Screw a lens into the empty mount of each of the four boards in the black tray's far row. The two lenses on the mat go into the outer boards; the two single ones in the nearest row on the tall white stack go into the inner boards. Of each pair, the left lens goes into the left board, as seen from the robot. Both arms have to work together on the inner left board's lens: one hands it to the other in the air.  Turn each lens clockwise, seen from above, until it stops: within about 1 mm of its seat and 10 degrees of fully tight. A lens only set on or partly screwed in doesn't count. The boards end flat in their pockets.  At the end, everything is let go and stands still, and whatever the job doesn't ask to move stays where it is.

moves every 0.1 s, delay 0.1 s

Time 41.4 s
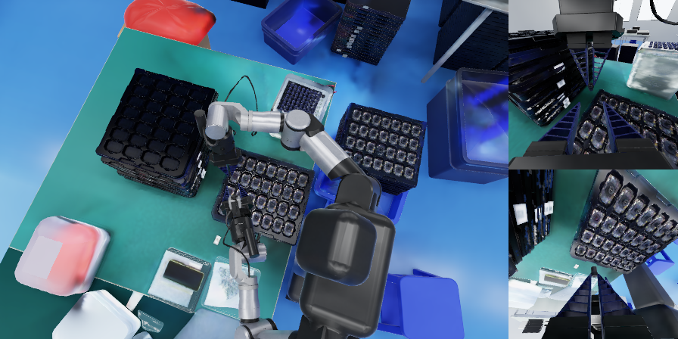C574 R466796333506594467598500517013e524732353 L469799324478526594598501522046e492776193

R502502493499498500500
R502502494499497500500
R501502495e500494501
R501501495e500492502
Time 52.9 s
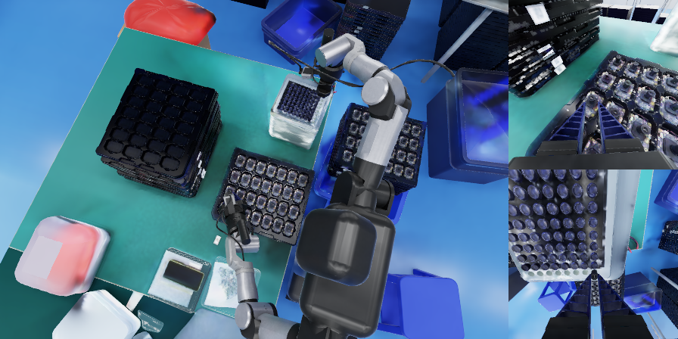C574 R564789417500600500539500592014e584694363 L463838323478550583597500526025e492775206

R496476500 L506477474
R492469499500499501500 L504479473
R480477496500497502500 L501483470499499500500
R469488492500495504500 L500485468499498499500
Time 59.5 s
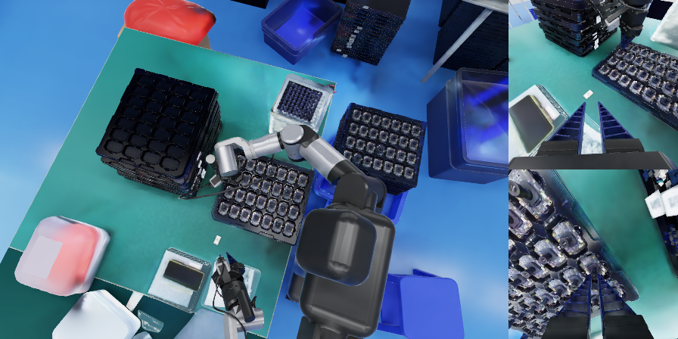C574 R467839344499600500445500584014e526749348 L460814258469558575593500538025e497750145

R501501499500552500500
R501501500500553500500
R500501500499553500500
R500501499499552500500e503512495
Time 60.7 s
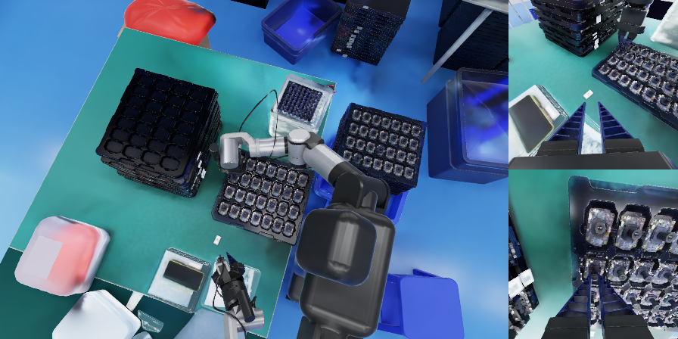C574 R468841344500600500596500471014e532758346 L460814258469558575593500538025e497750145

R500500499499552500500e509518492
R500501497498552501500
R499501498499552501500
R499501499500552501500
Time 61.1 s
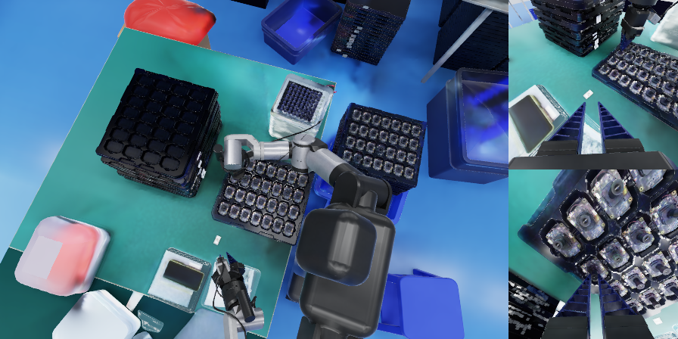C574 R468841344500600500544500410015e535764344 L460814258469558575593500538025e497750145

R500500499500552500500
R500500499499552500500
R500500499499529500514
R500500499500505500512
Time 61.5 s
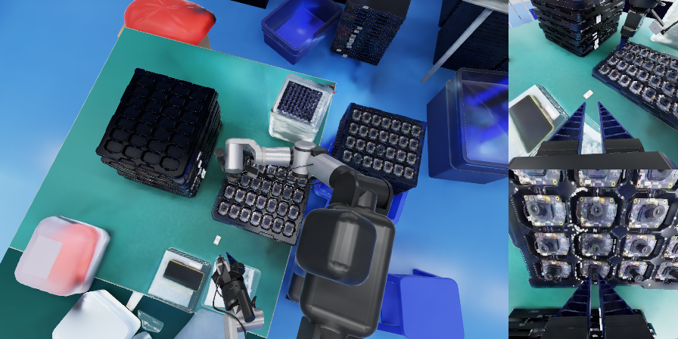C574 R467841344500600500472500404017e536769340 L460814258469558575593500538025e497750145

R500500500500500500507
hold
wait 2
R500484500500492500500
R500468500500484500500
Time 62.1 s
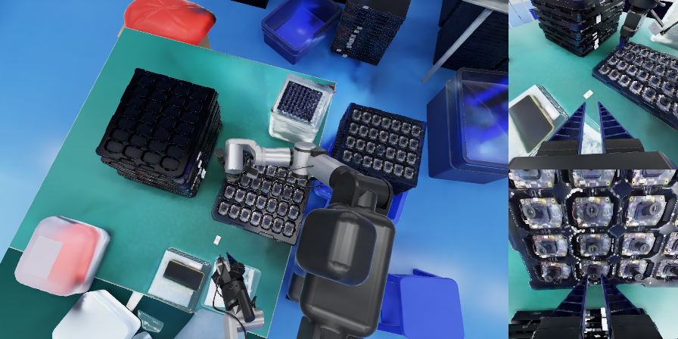C574 R468840344501600500473500404026e536768340 L460814258469558575593500538025e497750145

R497475503501468501500
R498492501500453501500
R501501502500450500500
R501500503501450500500
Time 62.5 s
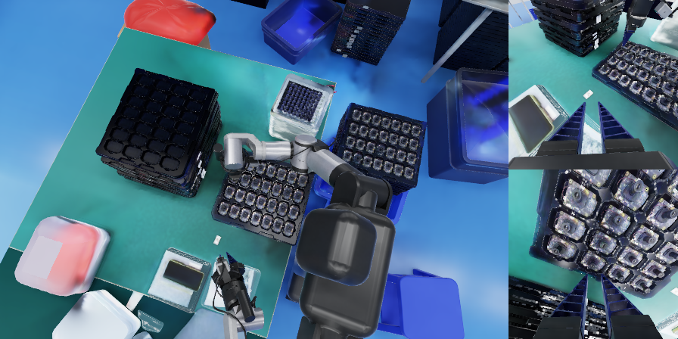C574 R467833343500600499528499404026e536764344 L460814258469558575593500538025e497750145

R500500503501450500500
R500500502500450500500
R500500503501451500500
R500500503501451500500
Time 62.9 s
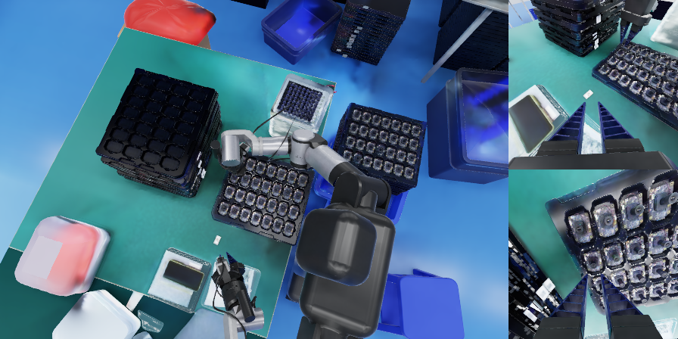C574 R468833344500600499588500452026e533759347 L460814258469558575593500538025e497750145

R500500502501450500500
R500500503501451500500
R500500502500451500500
R500500502500450500500
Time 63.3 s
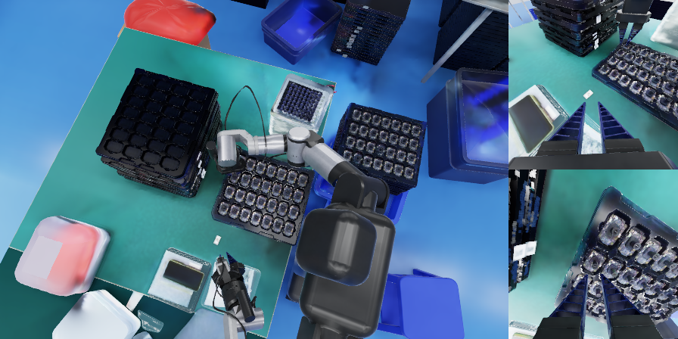C574 R468833344500600499596500528026e530755347 L460814258469558575593500538026e497750145

R500500503501450500500
R500499502501450500500
R500499502501450500500
R500500502501451500500
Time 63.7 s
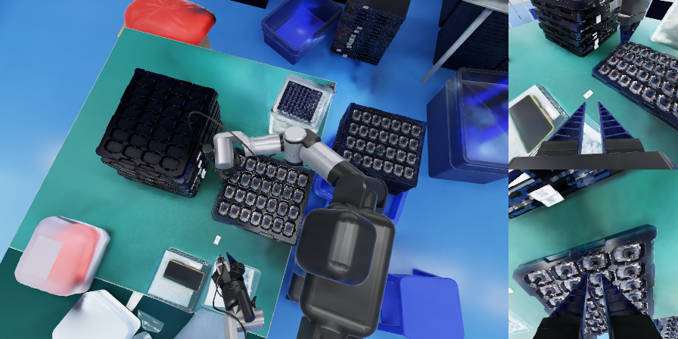C574 R467833344500600499547501588026e527752347 L460814258469558575593500538026e497750145

R500500502501450500500
R500499501500450500500
R500499501500450500500
R500500501501450500500
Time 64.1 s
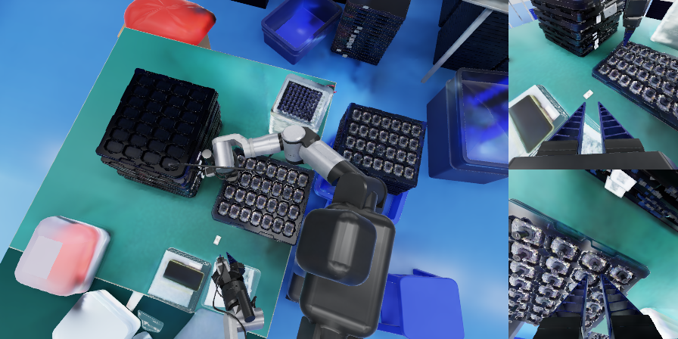C574 R467833344500600499472501596026e526750347 L460814258469558575593500538026e497750145

R497500488501466500500
R494500478500483500500
R494499479500489501500
R496499485501492500500
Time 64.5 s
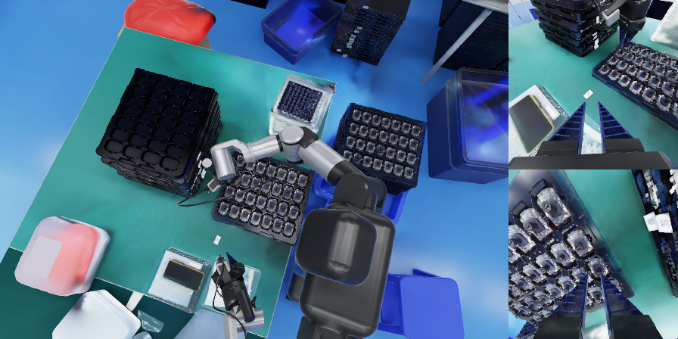C574 R465833338500600500433500575026e525750347 L460814258469558575593500538026e497750145

R497500486500492500500
R497500487500493500500
R498500490500495500500
R498500491500495500500
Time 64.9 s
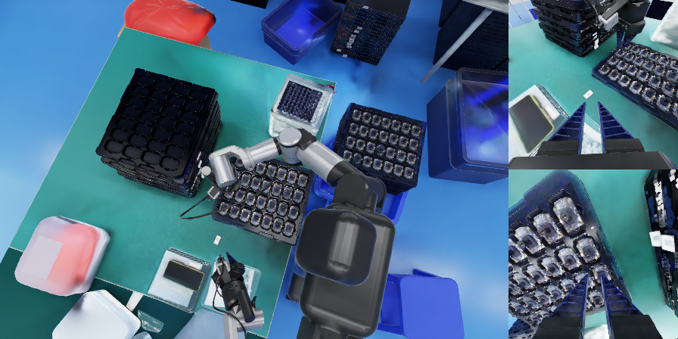C574 R464833333500600500426500567026e524750345 L460814258469558575593500538026e497750145

R498500494501496500500
R498500495501497500500
R499500494500497500500
R499500495500497500500
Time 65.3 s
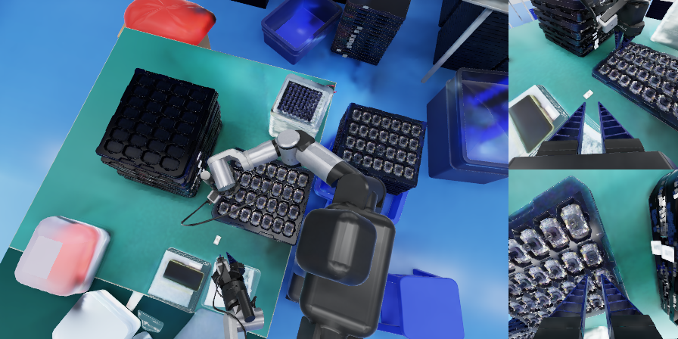C574 R463833330500600500423500563026e523750343 L460814258469558575593500538026e497750145

R499500495500497500500
R499500497
hold
hold
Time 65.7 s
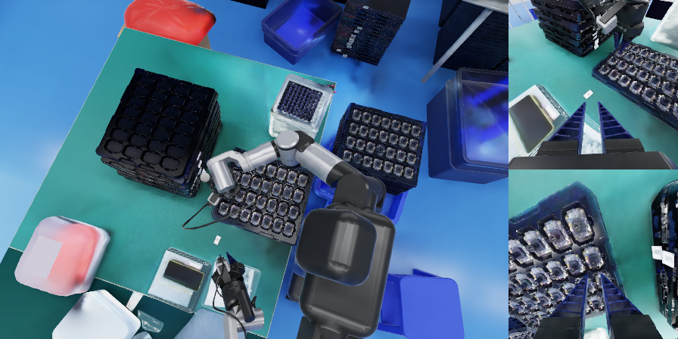C574 R463833328500600499421500561026e522751343 L460814258469558575593500538026e497750145

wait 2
R498507498
R497514495
R498515495
R499513498
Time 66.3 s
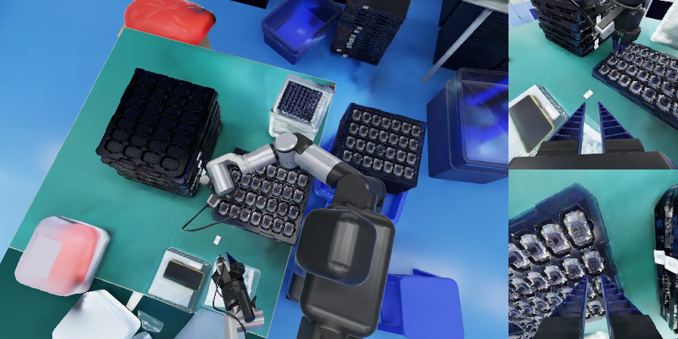C574 R462836327499600500421500561026e521752341 L460814258469558575593500538026e497750145

R500509499
R500507500
R500504500500500500495
R501502500500500500495
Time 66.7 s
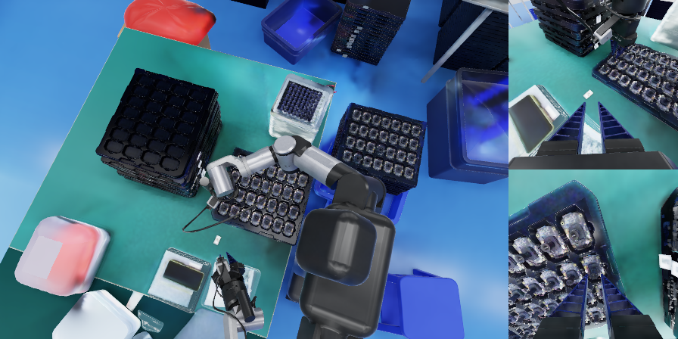C574 R461839326500600500421500561025e520753339 L460814258469558575593500538026e497750145

R501501500500500500495
R500501500500500500495
R500500501500500500495
R500500501500500500495
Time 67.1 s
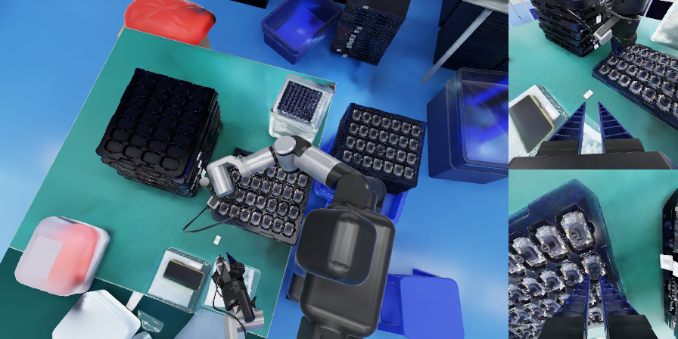C574 R461840326500600500420500561019e520753339 L460814258469558575593500538026e497750145

R500500500500500500495
R500500500500500500495
R500500500500500500495
R500500500500500500495
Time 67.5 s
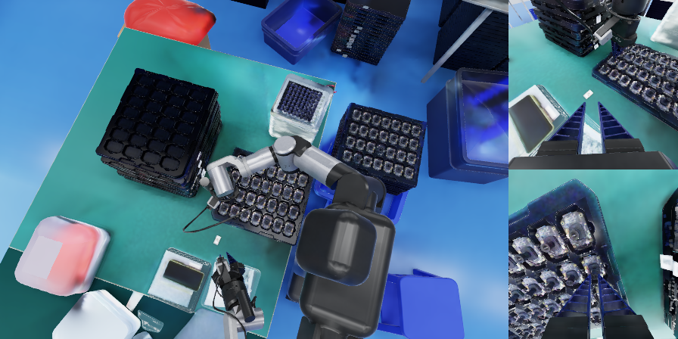C574 R461840326500600500420500561014e520753339 L460814258469558575593500538026e497750145

R500500500500500500495
R500500500500524500509
R500501500500547500500
R501501499500553500500
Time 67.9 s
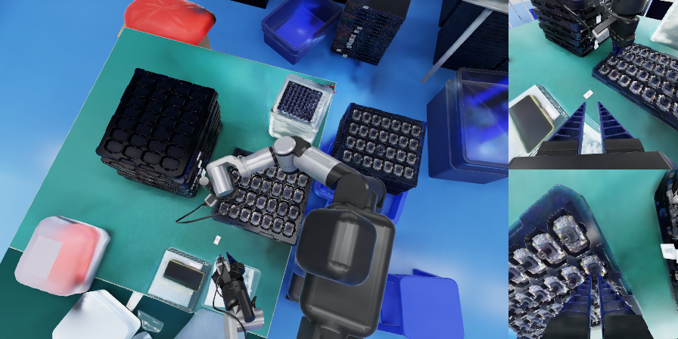C574 R461840326499600500439499579014e520754338 L460814258469558575593500538026e497750145

R501501499500553499500
R501501499499552499500
R500500499499552500500
R500501499500553500500e505511495
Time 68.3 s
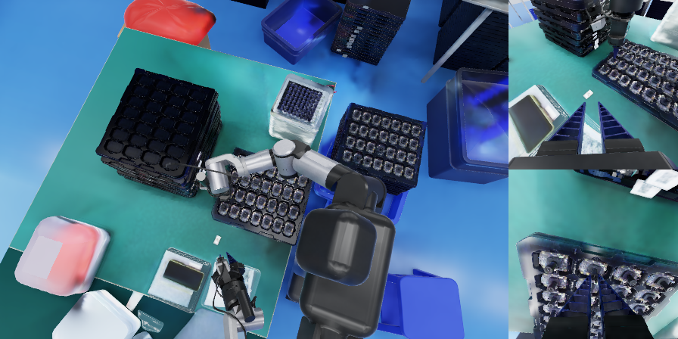C574 R462840326500600501516499599014e520756335 L460814258469558575593500538026e497750145

R500501498500553500500e506513495
R501501496498553500500
R500500498499552501500
R500500497499552501500
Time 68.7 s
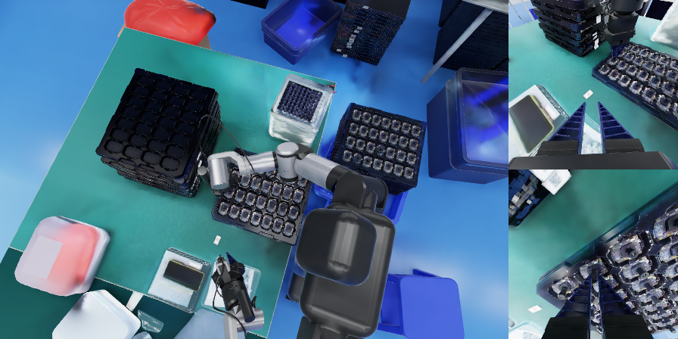C574 R462840327500600501584499555014e522760334 L460814258469558575593500538026e497750145

R500501497499552500500
R500501498499552500500
R500501498499552500500
R500500498499552500500
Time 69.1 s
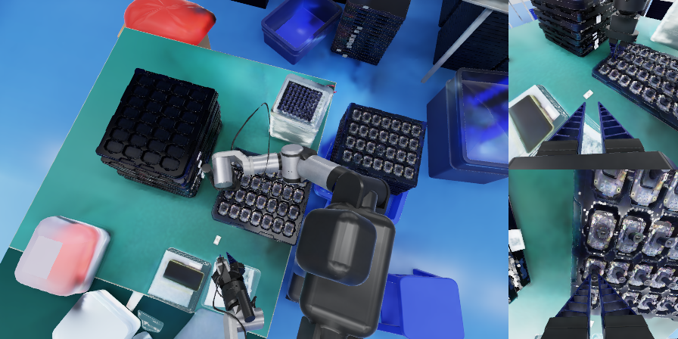C574 R462841326500600501597500476015e526764334 L460814258469558575593500538026e497750145

R499500498499552501500
R499501498500552501500
R499501499500552500500
R499500498499528500514
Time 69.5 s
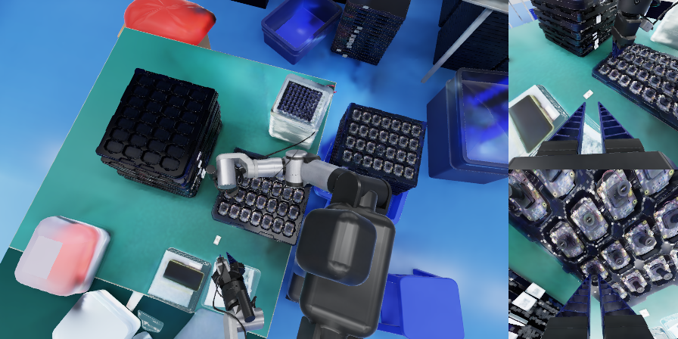C574 R462841326500600501549500413015e529769331 L460814258469558575593500538026e497750145

R500499499499505501512
R500499500500500501507
hold
hold
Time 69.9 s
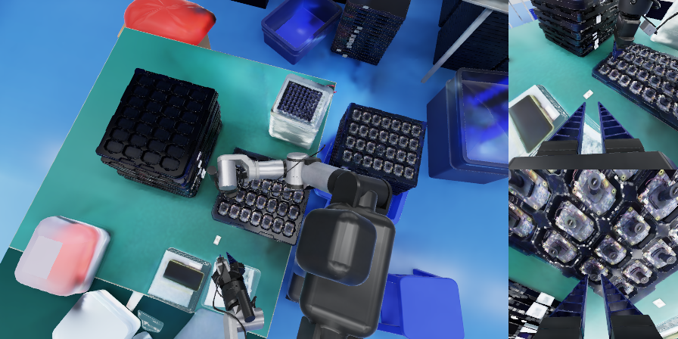C574 R462841325500600500537500407026e530771330 L460814258469558575593500538026e497750145

hold
R500483500500493500500
R500467500500485500500
R496476500500468501500
R498493500500454500500
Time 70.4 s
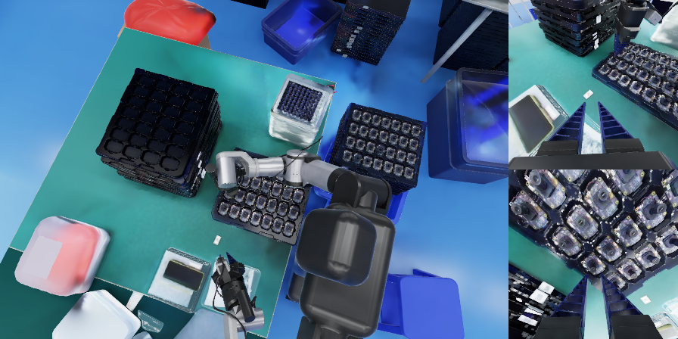C574 R462834325500600500554500416026e529768332 L460814258469558575593500538026e497750145

R501501501500451499500
R499500501500451500500
R500500501501452500500
R500500501501451500500
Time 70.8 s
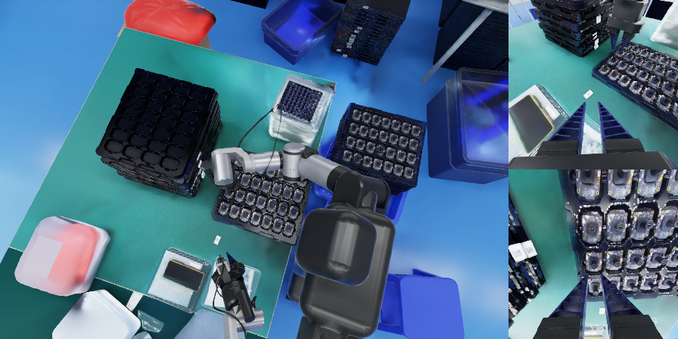C574 R462833326500600499597500475026e526763336 L460814258469558575593500538026e497750145

R500500501500451500500e491484506
R500500501500452500500e491485504
R500500502501451500500
R500500500501451500500
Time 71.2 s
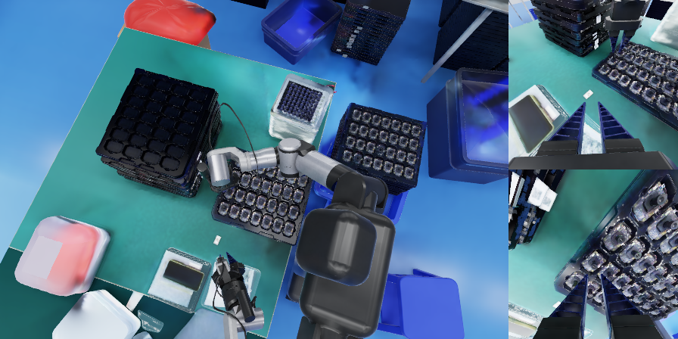C574 R462833326500600499587500550026e523757338 L460814258469558575593500538026e497750145

R500500501501452500500
R500500501501452500500
R499500501500451500500
R500500500500451500500
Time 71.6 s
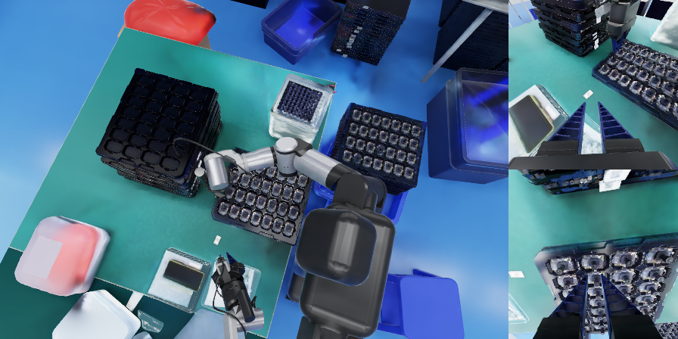C574 R462833326500600500529500596026e520754337 L460814258469558575593500538026e497750145

R500500500501452500500
R500500499501451500500
R499500499500450500500
R500500500500451500500
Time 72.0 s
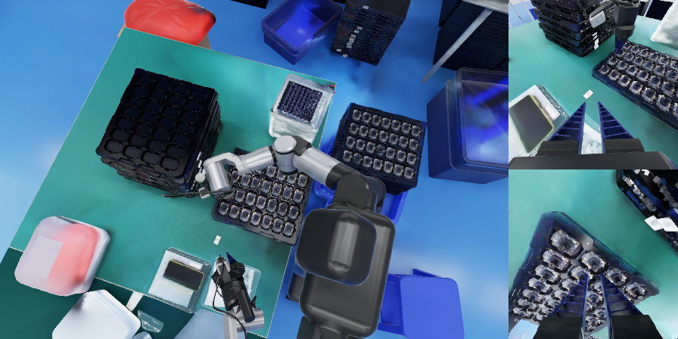C574 R461833326500600500454500589026e519752338 L460814258469558575593500538026e497750145

R497500487500467500500
R494500476500483500500
R493500477500489500500
R495500484500492500500
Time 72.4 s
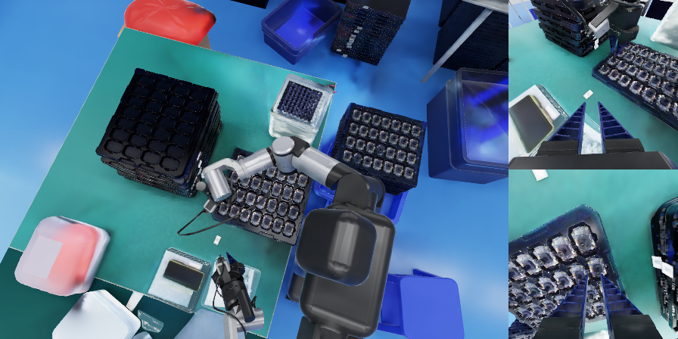C574 R460833320500600500421500562026e518751337 L460814258469558575593500538026e497750145

R495500485500492500500
R496500486500493500500
R497500489500495500500
R497500491500495500500
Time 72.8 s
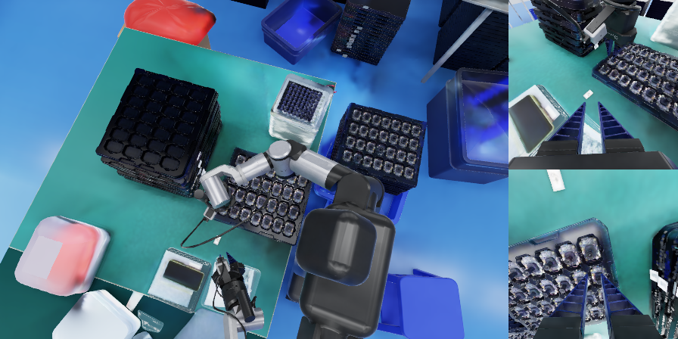C574 R458833314500600500415500553026e516751334 L460814258469558575593500538026e497750145

R497500492501496500500
R498501494501497500500
R499501494
R499500495500497500500
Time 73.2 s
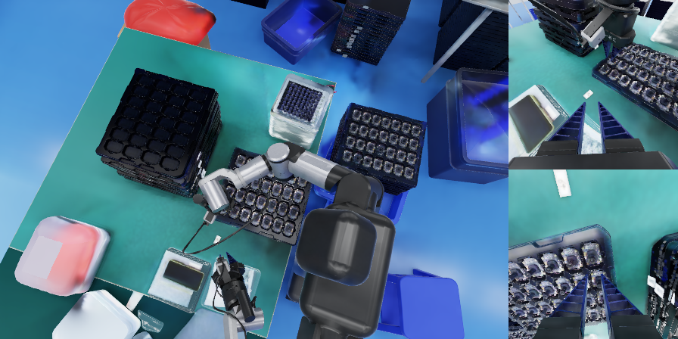C574 R457833312500600500413500549026e514751331 L460814258469558575593500538026e497750145

R498500494500496500500
R499500494
R499500496
hold
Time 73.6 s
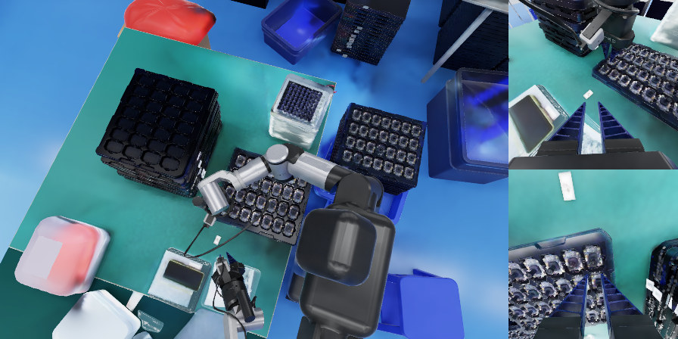C574 R456833310500600500411500546026e514751330 L460814258469558575593500538026e497750145

hold
hold
R499507497
R499511495
R500510496
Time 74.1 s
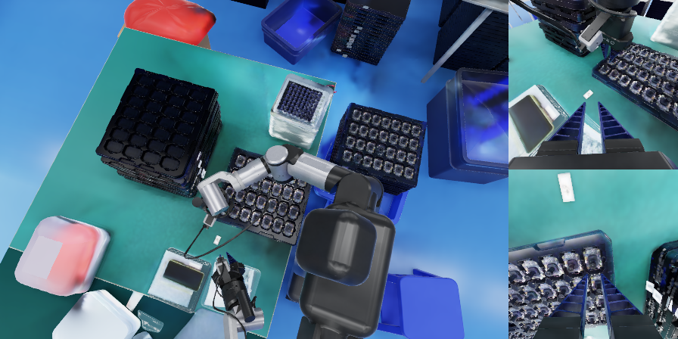C574 R456834309500600500411500546026e513751329 L460814258469558575593500538026e497750145

R500509498
R500508498
R500507498
R500505499
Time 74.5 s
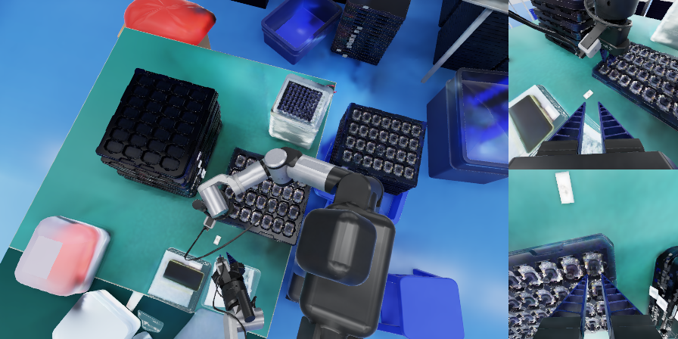C574 R456837308500600500411500546026e513753327 L460814258469558575593500538026e497750145

R500504500
R500505500
R501504499500500500495
R501502500500500500495
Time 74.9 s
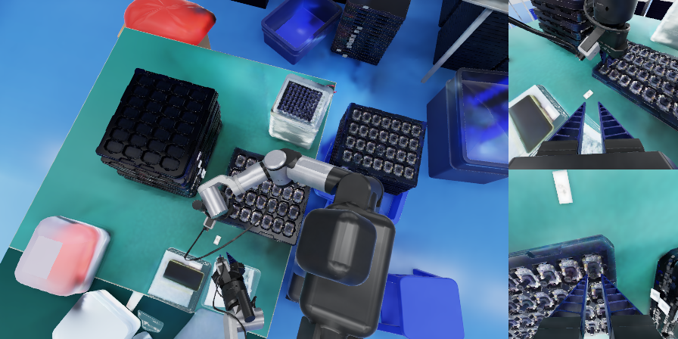C574 R455839308500600500411500546025e513753326 L460814258469558575593500538026e497750145

R501501500500500500495
R500500500500500500495
R500500500500500500495
R500500500500500500495
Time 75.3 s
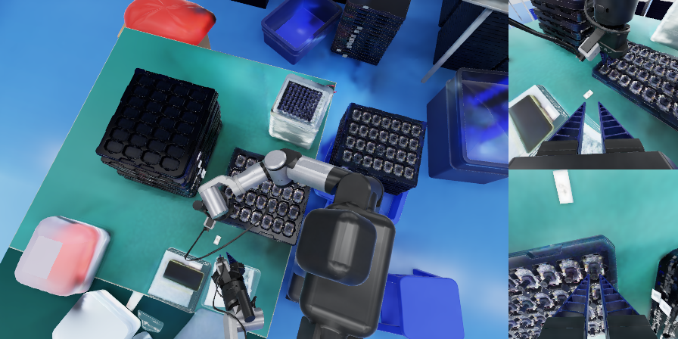C574 R455839307500600500411500546019e513753326 L460814258469558575593500538026e497750145

R500500500500500500495
R500500500500500500495
R500500500500500500495
R500500500500500500495
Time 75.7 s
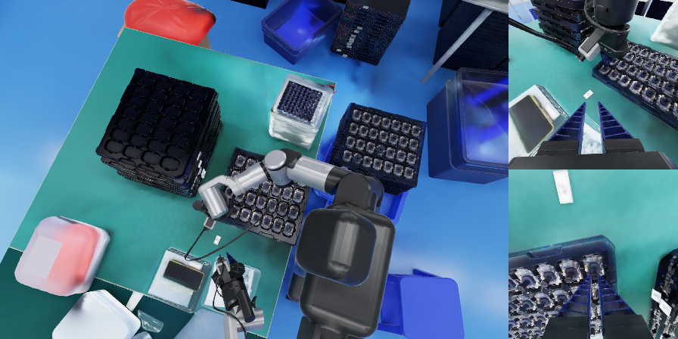C574 R455839307500600500411500546014e513753326 L460814258469558575593500538026e497750145

R500500500500500500495
R500501500500523500509
R501501500500547500500
R501501500500553500500
